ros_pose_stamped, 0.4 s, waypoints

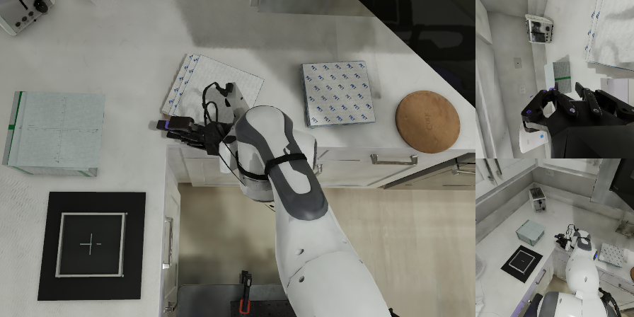R 572 295 141, 28 89 -35, -11 -33 -94, 46. Camera 299 193 990, 23 -7 -97, -2 -100 6
pose: {position: {x: 0.5723, y: 0.2954, z: 0.1412}, orientation: {x: -0.812, y: 0.127, z: -0.084, w: 0.563}}
gripper: {position: 0.0460}

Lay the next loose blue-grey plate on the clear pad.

pose: {position: {x: 0.5820, y: 0.4475, z: 0.1227}, orientation: {x: -0.789, y: 0.011, z: -0.009, w: 0.614}}
gripper: {position: 0.0462}
